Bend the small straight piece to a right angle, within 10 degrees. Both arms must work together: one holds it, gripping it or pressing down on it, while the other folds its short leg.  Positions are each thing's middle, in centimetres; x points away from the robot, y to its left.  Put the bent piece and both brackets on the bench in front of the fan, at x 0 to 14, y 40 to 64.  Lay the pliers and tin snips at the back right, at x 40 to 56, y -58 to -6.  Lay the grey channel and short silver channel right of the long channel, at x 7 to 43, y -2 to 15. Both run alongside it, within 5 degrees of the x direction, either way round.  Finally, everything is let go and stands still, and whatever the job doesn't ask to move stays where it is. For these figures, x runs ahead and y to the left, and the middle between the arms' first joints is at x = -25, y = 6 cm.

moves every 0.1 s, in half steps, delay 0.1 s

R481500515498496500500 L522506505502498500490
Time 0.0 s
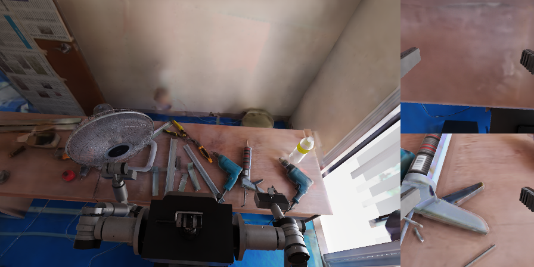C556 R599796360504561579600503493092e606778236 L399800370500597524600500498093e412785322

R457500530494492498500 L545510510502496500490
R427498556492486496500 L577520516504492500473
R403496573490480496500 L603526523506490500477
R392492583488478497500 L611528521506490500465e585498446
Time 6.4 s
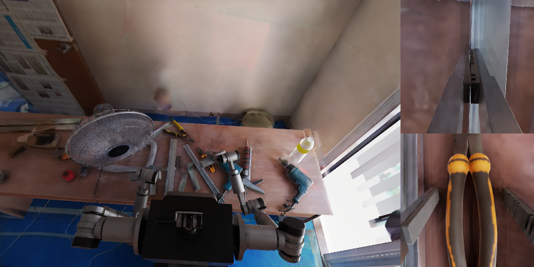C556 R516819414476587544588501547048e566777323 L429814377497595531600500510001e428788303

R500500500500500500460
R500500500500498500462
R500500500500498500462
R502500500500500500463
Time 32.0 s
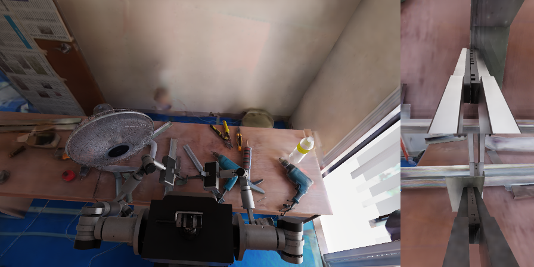C556 R487801373409541505506501600000e577788304 L481814376557582499496501400001e399783328

R476504501
R480506501
R484506501
R492502500
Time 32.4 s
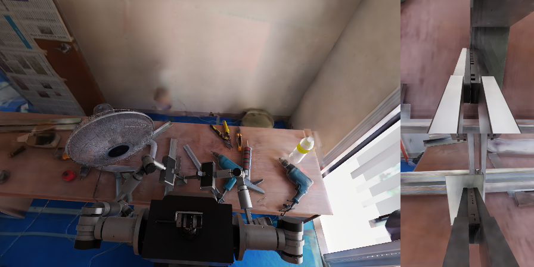C556 R483802373409540505506502600000e575788304 L481814376557582499496501400001e399783328

R498502500
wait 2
R520492499 L494476500
R540484500 L486450501500498500500
R561482509496510490514 L462454500494476504500
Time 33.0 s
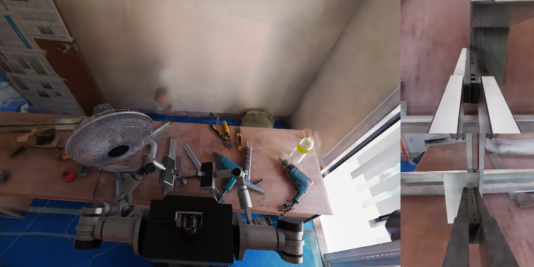C556 R485801373409540505506501600000e575788304 L480812375557582498496500400001e399783328

R573486516491522480508 L440468499490456510500
R557498521487532473512 L432484497491448512500
R537508524485536471507 L434496495490448510500
R529510525485536471515 L434500495489448511500
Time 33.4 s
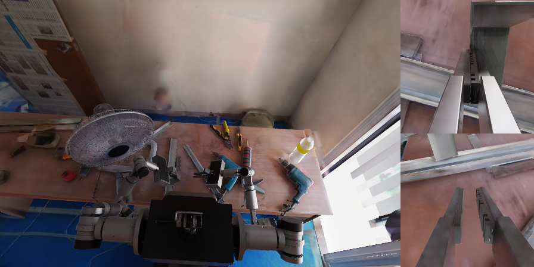C556 R498800377418555517525508596014e580789305 L468805375550586510528495404001e399784326

R529512525484538469510 L434500495489446513500
R527510525484538469514 L432500495491446512500
R527508525484536469510 L434500495490446510500
R529508525484536469514 L430502493489446511500e527508483
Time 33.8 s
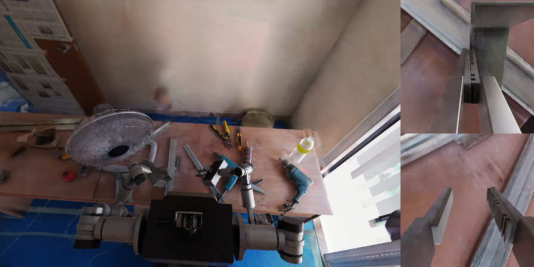C556 R504802381439574529553511584034e575786309 L453805374536591521564492424001e400787321

R529508525482536469510 L426504492489446511500e527506485
R527508525483536471514 L421508490489446511500
R527508525485538471510 L415512490489446513500
R523506521487532473511 L407518489489446513500
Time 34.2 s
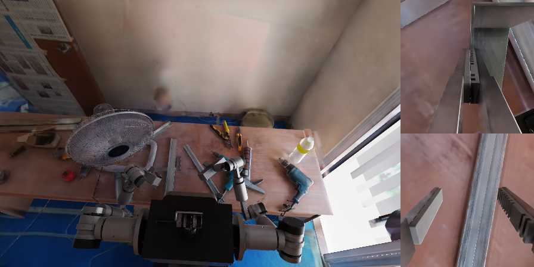C556 R511805387470590531579505561055e566779319 L434807372517596524592494461001e403788317

R519502517489524479507 L401522485489446511500
R508500508493512488500 L397526483489446511500
R502500502 L393528483489446513500
L407532485490454510500
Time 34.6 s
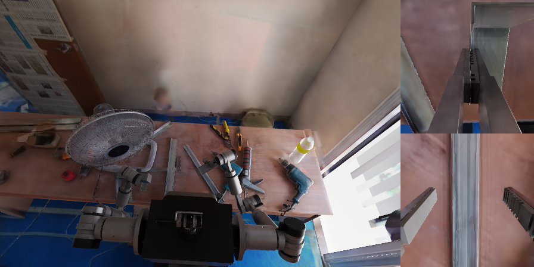C556 R513805389482594529585500552062e562774324 L416811370503598520600498496001e402789314

L423534486492462508500e497508474
L460534492496480504500e503508472
L492532498
L500518500500500500515
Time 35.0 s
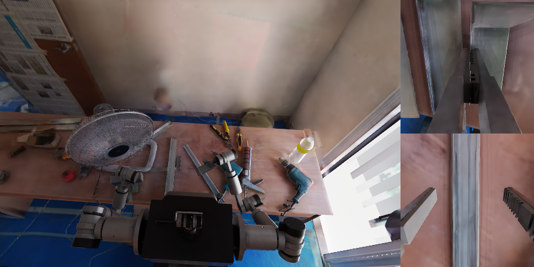C556 R513805389482594529585500552062e562774325 L403818368494599516598504518001e400791309

L500506498500500500515
L500502500500500500509
hold
hold
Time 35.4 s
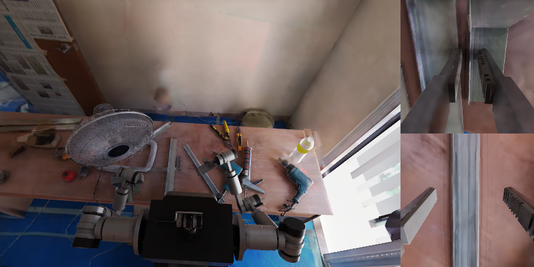C556 R513805389482594529585500552062e562774324 L403819367494599515598503518015e400791308

hold
R492520504502502502500 L512474499502502500500
R484542509 L524448499504504500500
R488546507 L572450506512510497500
R494540504 L615464512518516495500
R498534502 L631470522520508497500
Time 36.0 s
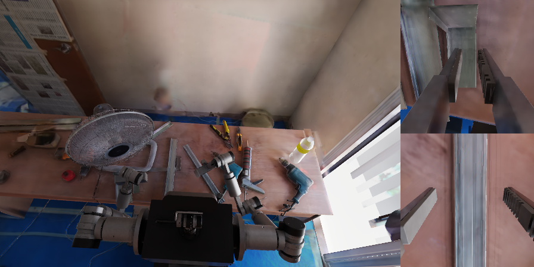C556 R510812390481594529585501552062e562776322 L413811368495598521599502513015e406790312

R500528500 L634472530522498501500e586492496
R500520500 L627472550528496505500e578488496
R500518500 L617472568532496504500
R500510500500500500460 L597476593536496504494
